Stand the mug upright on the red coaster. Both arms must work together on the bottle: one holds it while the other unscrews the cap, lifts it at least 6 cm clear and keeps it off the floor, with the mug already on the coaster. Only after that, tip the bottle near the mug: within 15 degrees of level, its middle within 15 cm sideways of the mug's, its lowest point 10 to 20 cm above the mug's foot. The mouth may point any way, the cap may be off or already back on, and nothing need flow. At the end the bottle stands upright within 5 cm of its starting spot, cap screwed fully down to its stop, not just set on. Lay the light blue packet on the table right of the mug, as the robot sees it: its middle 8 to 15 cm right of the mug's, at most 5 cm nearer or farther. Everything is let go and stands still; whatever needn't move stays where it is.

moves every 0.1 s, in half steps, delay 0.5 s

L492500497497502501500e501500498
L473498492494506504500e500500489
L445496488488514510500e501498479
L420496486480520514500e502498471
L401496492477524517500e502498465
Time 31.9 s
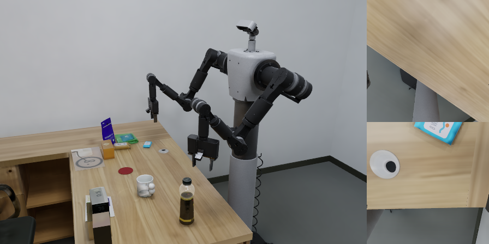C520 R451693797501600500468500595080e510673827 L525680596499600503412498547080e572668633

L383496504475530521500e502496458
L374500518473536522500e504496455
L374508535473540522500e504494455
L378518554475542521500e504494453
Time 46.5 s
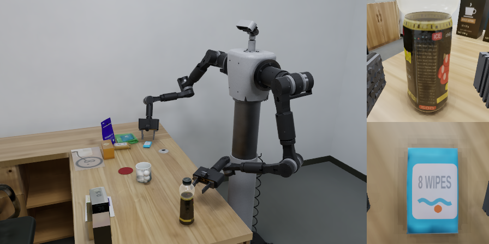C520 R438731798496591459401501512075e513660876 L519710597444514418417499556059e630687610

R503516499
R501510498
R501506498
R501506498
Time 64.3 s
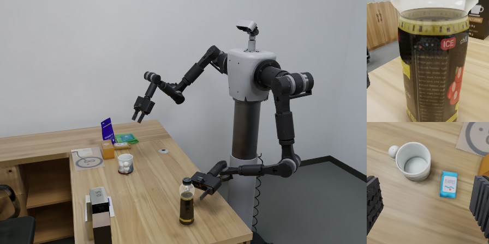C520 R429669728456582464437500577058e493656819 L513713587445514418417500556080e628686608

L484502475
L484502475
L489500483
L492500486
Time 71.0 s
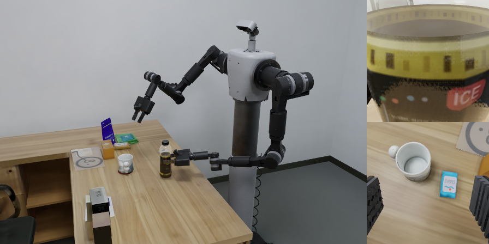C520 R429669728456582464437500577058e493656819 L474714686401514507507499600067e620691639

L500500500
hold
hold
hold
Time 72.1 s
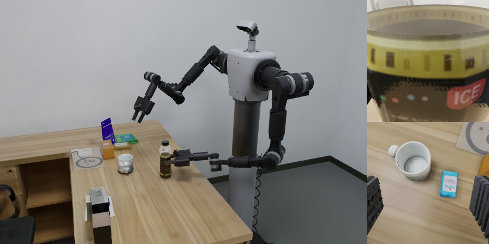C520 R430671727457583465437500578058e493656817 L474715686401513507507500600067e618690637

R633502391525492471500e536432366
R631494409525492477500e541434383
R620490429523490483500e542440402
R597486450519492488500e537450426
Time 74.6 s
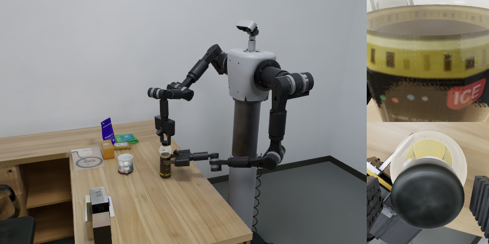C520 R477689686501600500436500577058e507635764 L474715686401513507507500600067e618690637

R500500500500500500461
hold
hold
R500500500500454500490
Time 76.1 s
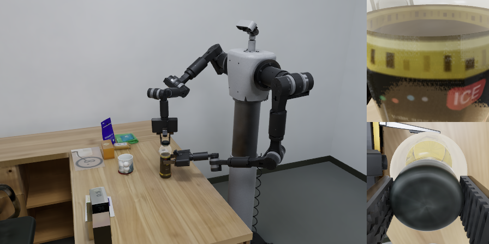C520 R477689686501600500400501491040e500630767 L474715686401513507507500600067e618690637

R499498502500462500490e487482506
R494498504502464501490
R497498501502464501490
R498496499499462502490
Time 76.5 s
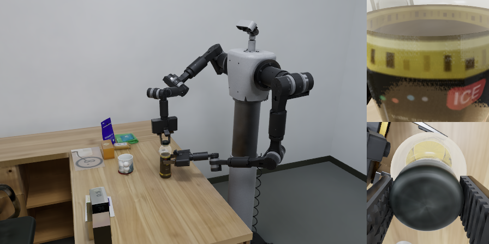C520 R477688686501600500407501463040e499628768 L474715686401513507507500600067e618690637

R498496499499462502490
R499498502500464500490
R500498500500464500490
R498498499500464500490
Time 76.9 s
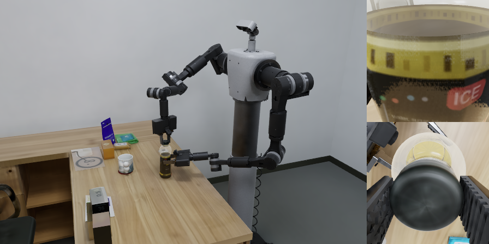C520 R477688686501600500422501438040e497625769 L474715686401513507507500600067e618690637

R500498500500436500490
R500500500500408500490
R497496501499446502490
R497492501501492503490
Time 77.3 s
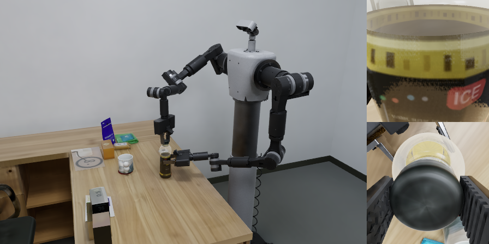C520 R477687686501600500443500418040e496624769 L474715686401513507507499600067e618690637

R500490500
R500490500
R498494499
hold
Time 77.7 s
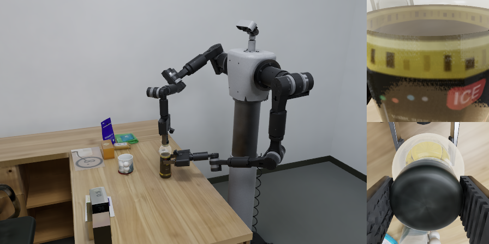C520 R476687686501600500489500401040e494622770 L474715686401513507507499600067e618690637

hold
hold
R500460500
R500422500
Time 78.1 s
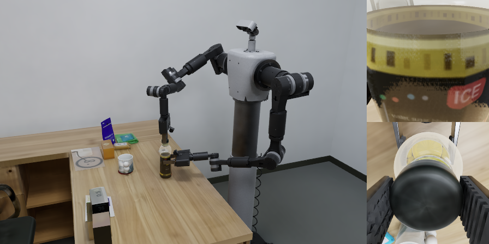C520 R476686686500600500491500400040e494621770 L474715686401513507507500600067e618690637

R497408497
R497406497
R499444497
R499482497
hold
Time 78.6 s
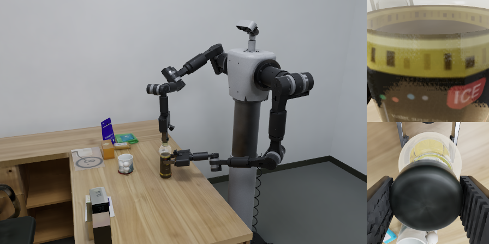C520 R476680687500600501491501400040e493618769 L474715686401513507507500600067e618690637

hold
R498534499e503518503
R498600499e510548508
R503616503e512554509
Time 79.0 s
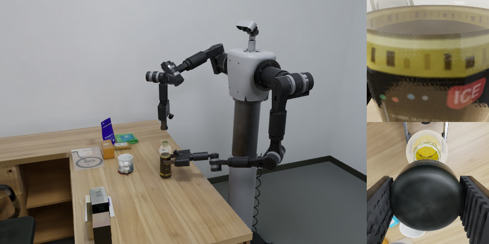C520 R475665686500600500491500400040e492611768 L474715686401513507507500600067e618690637

R506566506e507532505
R505516504
hold
hold
hold
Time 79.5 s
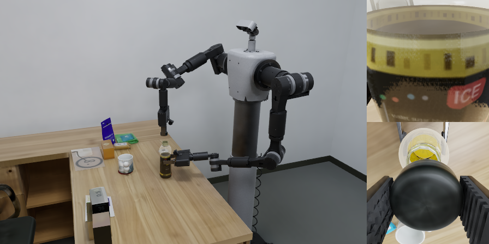C520 R476677686500600499490499400040e493615769 L474715686401513507507500600067e618690637

R500504500
R500506500
R500506500
R500506500
R500506500
R500506500
R500504500
R500504500
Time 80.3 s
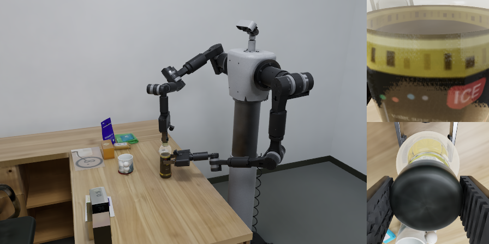C520 R476683686500600500490500400040e494619770 L474715686401513507507500600067e618690637

R500504500
R500506500
R500506500
R500506500
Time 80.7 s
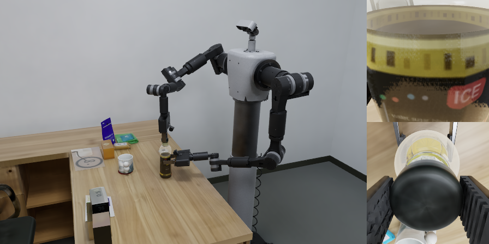C520 R476684686500600500490500400040e494620770 L474715686401513507507500600067e618690637

R500506500
R500506500
R500504500
hold
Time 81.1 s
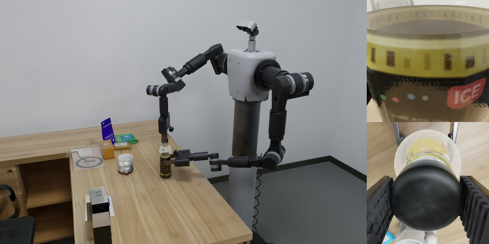C520 R476685686500600500490500400040e494620770 L474715686401513507507499600067e618690637

hold
hold
hold
R500502500500514500490
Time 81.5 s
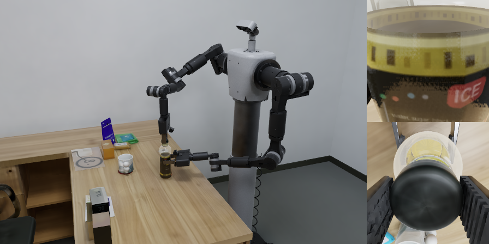C520 R476686686500600500490500400040e494620769 L474715686401513507507499600067e618690637

R500504500500530500490
R500504500500534500490
R500504500500532500490
R502504501498532499490
R503504499498532499490
R500506500501534498490
R500504500501536498490
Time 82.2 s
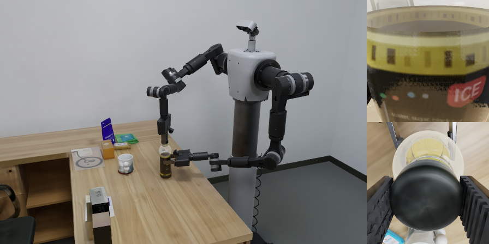C520 R476687686500600500476500403040e494621769 L474715686401513507507500600067e618690637

R503502499500536500490
R502502501500538500490
R502504501500538500490
R503504499498536499490
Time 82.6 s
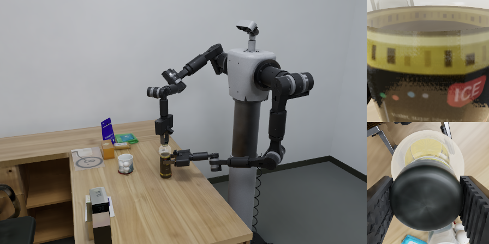C520 R476687686500600500452500412040e495623769 L474715686401513507507499600067e618690637

R501502498498536499490
R500502500500536500490e497496501
R502504501500536500490e497496501
R499504502500538500490
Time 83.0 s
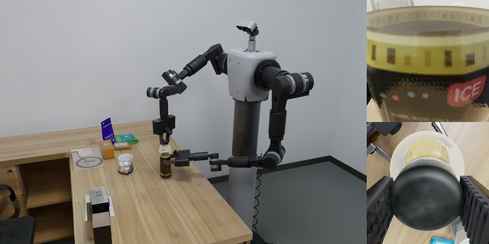C520 R476688686500600500429500430040e496624769 L474715686401513507507499600067e618690637

R500502500500538500490
R501504498500536500490
R503504499500536500490
R502502501500538500490
